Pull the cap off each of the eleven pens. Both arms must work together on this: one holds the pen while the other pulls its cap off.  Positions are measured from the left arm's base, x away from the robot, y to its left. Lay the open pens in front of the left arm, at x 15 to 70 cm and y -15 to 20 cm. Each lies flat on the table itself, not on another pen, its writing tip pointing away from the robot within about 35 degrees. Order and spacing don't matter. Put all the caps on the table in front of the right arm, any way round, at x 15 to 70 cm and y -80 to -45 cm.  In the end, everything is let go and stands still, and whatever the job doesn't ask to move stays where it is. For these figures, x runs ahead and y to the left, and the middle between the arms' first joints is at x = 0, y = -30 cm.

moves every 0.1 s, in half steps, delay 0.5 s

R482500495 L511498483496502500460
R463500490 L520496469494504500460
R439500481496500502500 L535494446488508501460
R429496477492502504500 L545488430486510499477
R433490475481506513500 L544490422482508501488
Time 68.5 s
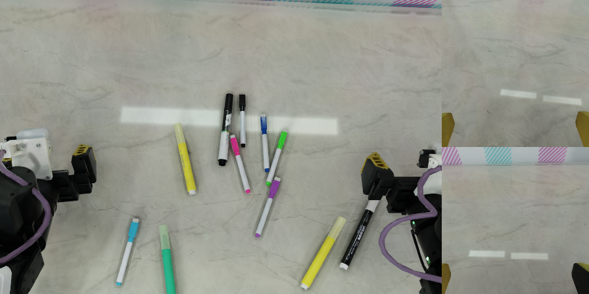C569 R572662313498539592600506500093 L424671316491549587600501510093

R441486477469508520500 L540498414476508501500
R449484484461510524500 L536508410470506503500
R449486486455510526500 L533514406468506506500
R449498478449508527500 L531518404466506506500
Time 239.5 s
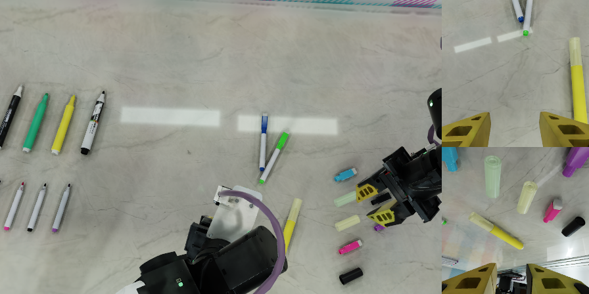C569 R556667291451585480553511416022 L504667283522581554594496466037

L532520494506498506500
L526516497506498504500
L520516497506498504500
L520512499508498502500
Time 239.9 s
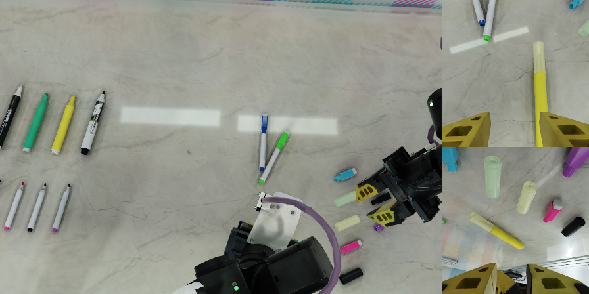C569 R556667291451585480553511416022 L517669281523581553594496465037

L524508499508498500500
L526500503510498498500
L528500503510498496500
L526500505510498496500
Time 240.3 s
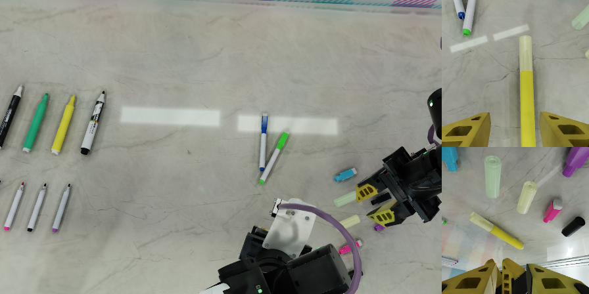C569 R556667291451585480553511416022 L521674280522582552593498465037

L526502503510498496500
L524500503510498498500
L522494503510498498500
L522490503510498496500
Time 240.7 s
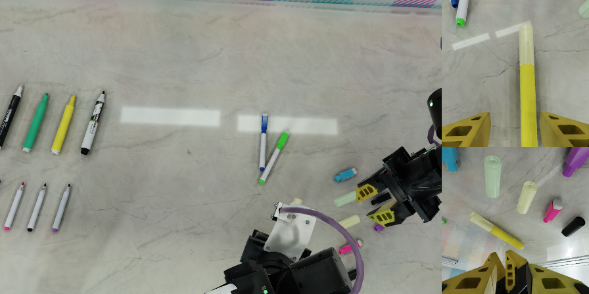C569 R556667291451585480553511416022 L521678279520583552593500464037

L522488503510498496500
L520488503510498496500
L520488503510500498500
L516490503508500498500
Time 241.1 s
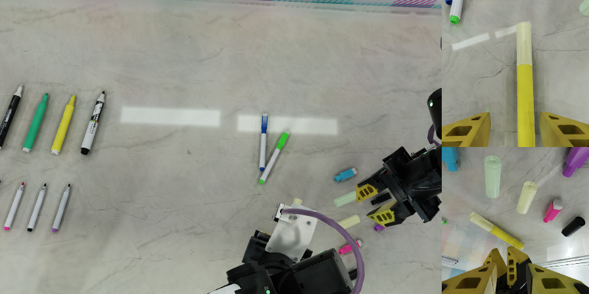C569 R556667291451585480553511416022 L522679279520583552594500465037

L510494504
L502498504
hold
hold
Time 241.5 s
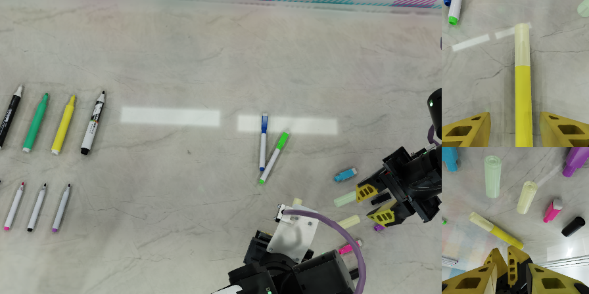C569 R556667291451585480553511416022 L523679279520582553594500465037

hold
hold
L500512500
L500522500
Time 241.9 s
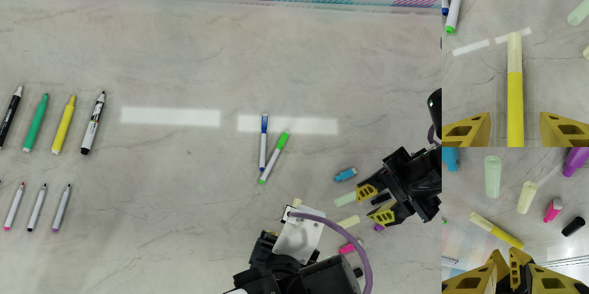C569 R556667291451585480553511416022 L525678280521580556594500465037

L500524498
L496526498
L494526496
L492528496
L488534495
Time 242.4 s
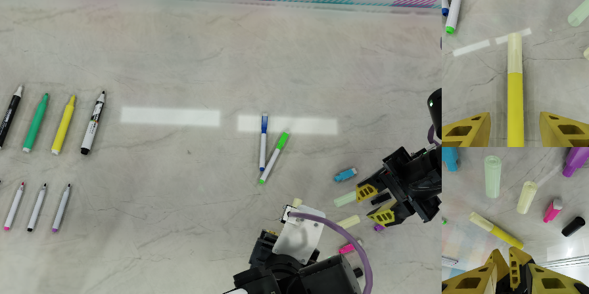C569 R556667291451585480553511416022 L525678280521580556594500465037

L486530495
L484532493
L482534493496500504500
L480532493496500506500
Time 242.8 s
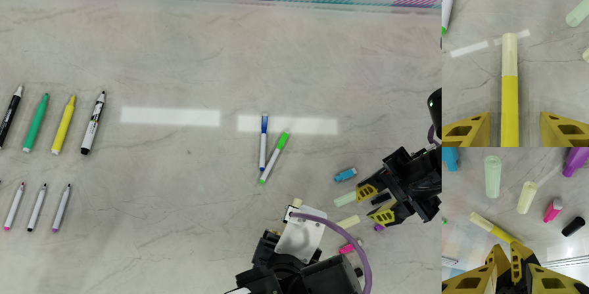C569 R556667291451585480553511416022 L526680280522580556594499465037

L480530491496500506500
L480524493496500506500
L480522493496500506500
L480522493496500506500
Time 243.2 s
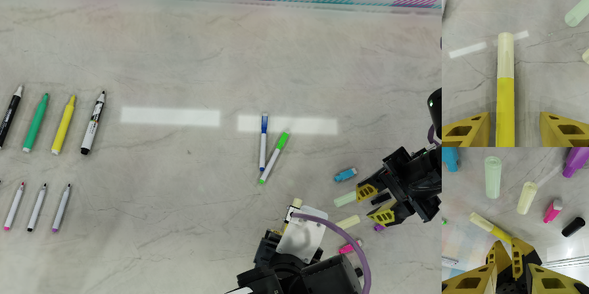C569 R556667291451585480553511416022 L527682281523579557594498465037

L480522491496500506500
L482518493496500504500
L490510496
L494506498
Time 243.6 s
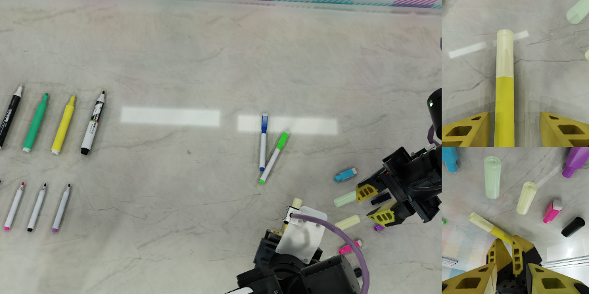C569 R556667291451585480553511416022 L527683281523579557594498465037

L494506496
L494506496
L494506496498502502463
L494506496498502502463
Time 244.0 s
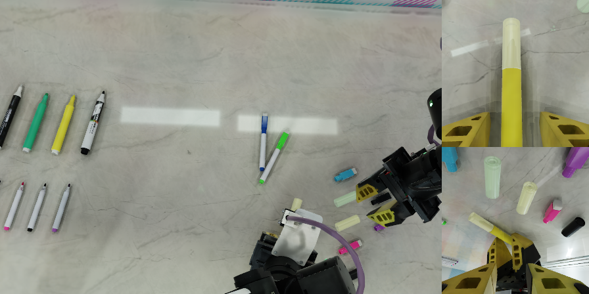C569 R556667291451585480553511416022 L526685280522580556594499465037

L494506496496502504485
L492506494496502504487
L494506494496502504487
L494506494496502504487
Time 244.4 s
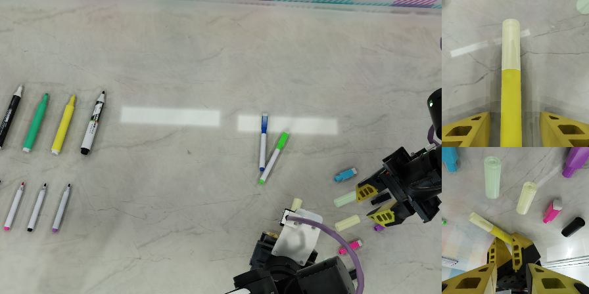C569 R556667291451585480553511416022 L526685280522579557594499465026

R490500506500498504520 L494492494
R481500511502494506520 L494478494
R459498522503488514511 L494450496
R444496533505482522500 L490422496
R432496543507478530500 L484404501505510514490
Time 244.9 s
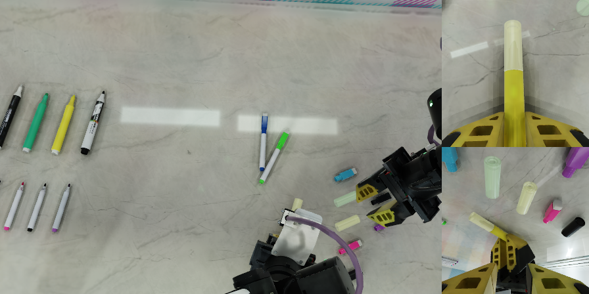C569 R556667291451585480553511416022 L526685280522579557594499465014

R428502540504474534500 L484388509515518521490
R425506532502472536500 L485384519523524525490
R423502528500470538500 L477384527531526528490
R421500522500470538500 L468392532536526532490
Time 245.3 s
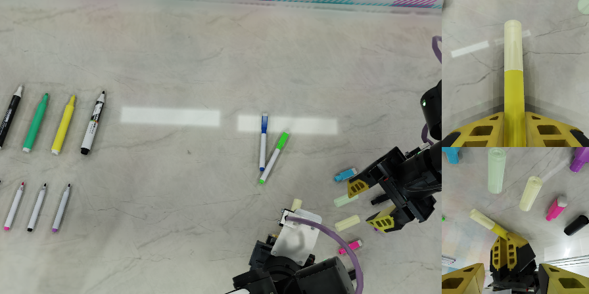C569 R553666292451585480556513418041 L525685280521580556594500465014

R421500516500470538500 L462400534538526532490
R418502506500472538500 L456410534538526532490
R422504500498474536500 L450422533536524532490
R442506499495482528500 L461434528529518525490
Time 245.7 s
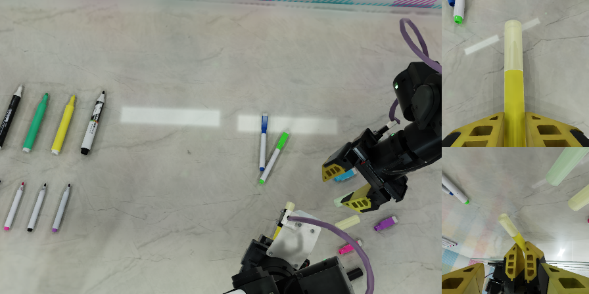C569 R542666299444580478564525427041 L520678278514583554589513457014

R452508494495486524500 L475438527525512515490
R461508490493490520500 L483440527522508509490
R461510490493492518500 L485440527522506503490
R467512490493494516500 L489440527522502499490
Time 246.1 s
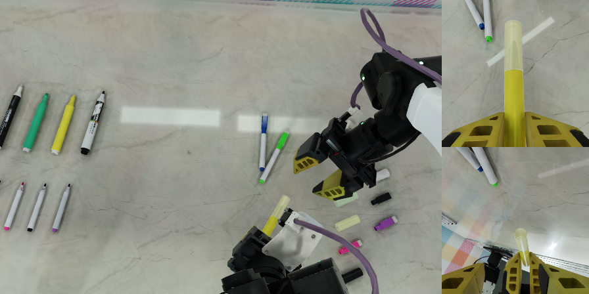C569 R530665302437572472570538440041 L514671280508578561578533447014

R471516489491496512500 L497438526520500495490
R477520489491500510500 L507438528519498489490
R479522487490500508500 L509440528517496487490
R479522489492502508500 L509440528517496487490
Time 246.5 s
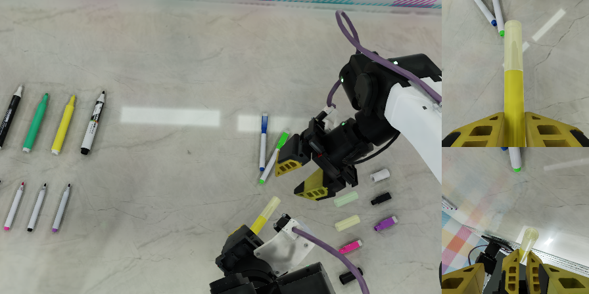C569 R522665300433567468571545446041 L510670281504576564568545442014

R480514493494502508500 L509440526517494487490
R480508495496504508500 L509446524515496487490
R484502501496504508500 L511462517511496489490
R486496503496504508500 L511478511506498494490
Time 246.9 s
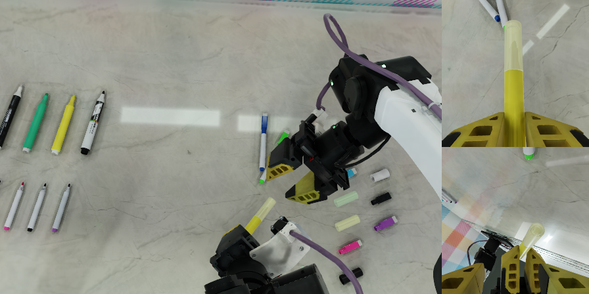C569 R519665298433565466572546448041 L508670281503576565564549441014

R488490507498504508500 L508492506
R488492507496504508500 L508494502
R488492507498504508500 L508498502
R488490507498504508500 L504500500
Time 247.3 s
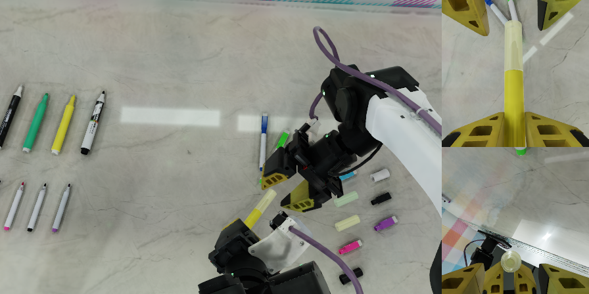C569 R517668296433565464572546448041 L508664283504572570567549445014

R490492506498504506500 L502504498
R494494504 L500506498
R496498504 L500506498
R498500504 L500506498
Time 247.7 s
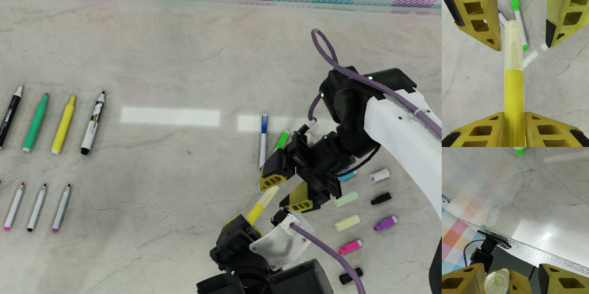C569 R517668296433564464572546448041 L508662284505570571568549446014

L500506498
L498506498
L498508498
L498508498
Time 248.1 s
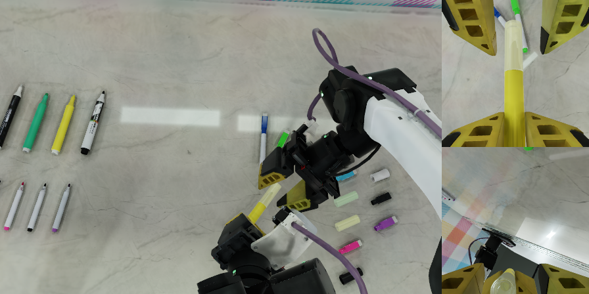C569 R516667296430562464570547446041 L509662284506570571569549446014

L498506498
L498506498
L498506498
L498506498
L498506498
L498506498
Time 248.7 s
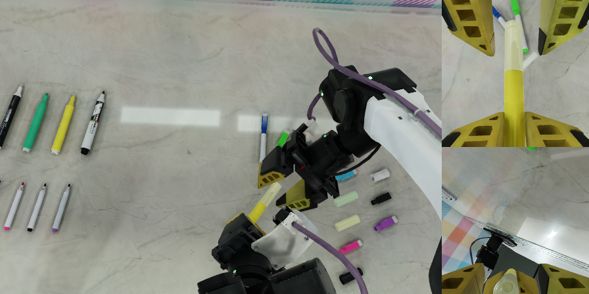C569 R516667296430562465569548446041 L509661284506570571569549446014

L498506498
L498506498
L498506498
L498506498
L498506498
R500502500500500500460 L498506498
R500502500500500500460 L498504498
R500502500500500500482 L498504498
R502502498500500500488
R502502498500500500488
R502502498500500500488
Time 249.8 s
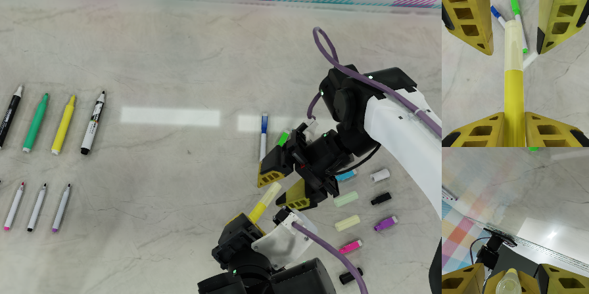C569 R516667296430562465569548446030 L509662284506570571569549446014

R508500506 L490504493498500506490
R517500513502502500490 L481506485496500510490
R525496523508504500490 L473508475493500518490
R532494530514506499490 L464510468491500524490
R540492540520506499490 L454512460488500533490
R551492550526508497490 L444518453486502539490
R568494539524512491490 L427520474485498531490
R581498528521516485490 L410524496485494523490
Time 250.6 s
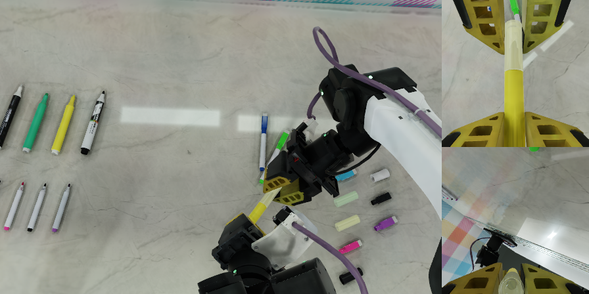C569 R516667297430562465569548446013 L509662284506570571569549446014

R576492494509516482490 L413516528490490504490
R565488471501514480490 L424496550495486488490
R560488465497516478490 L441476559501486476490
R564492465495520476490 L461468562504488468490
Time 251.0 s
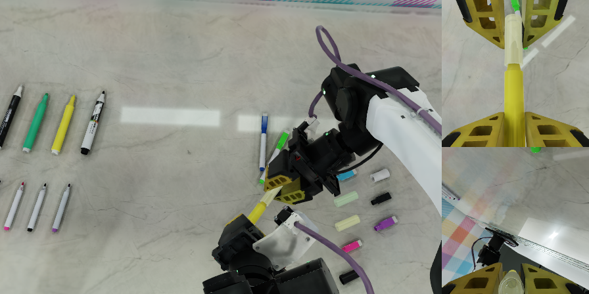C569 R518667299429562467568549446013 L508662283502572569566551445014

R570496466493524474490 L467472564504490464490
R570498466491524474490 L467478564504490464490
R568498465491524472490 L469478566504490464490
R570500462489526473490 L471476565506488462490
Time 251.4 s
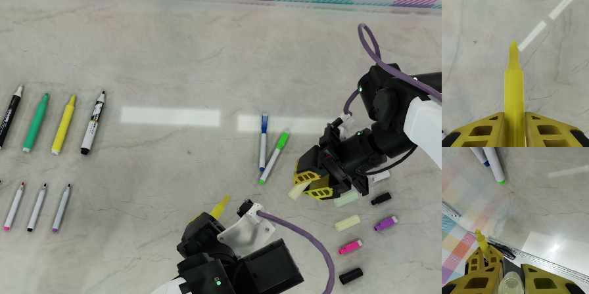C569 R529668300431569476567546442013 L492669286489577562564554445014

R570500461489526471490 L473472567508488462490
R570500461489526471490 L473472567508488462490
R570502461489526471490 L473470567508490462490
R570504459489526471490 L473470569510490461490
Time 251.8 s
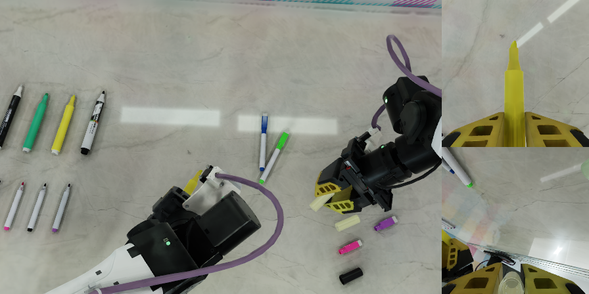C569 R539668295437574479564536433013 L481669296490580559575545451014

R572508458489526471490 L471470569510490461490
R570510459489526471490 L473470569510490461490
R568516459489524473490 L473474571510490463490
R566522459487524473490 L476476573510490465490
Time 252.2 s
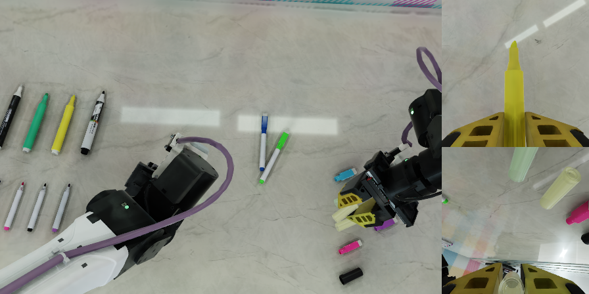C569 R548669290443580482559524423013 L472670306494582557585534460014

R562530461489522473490 L480484579512492465490
R560538463489522475490 L482492583512492467490
R551542469493516478490 L486504583513492469490
R541542476495512480490 L492508578515494471490
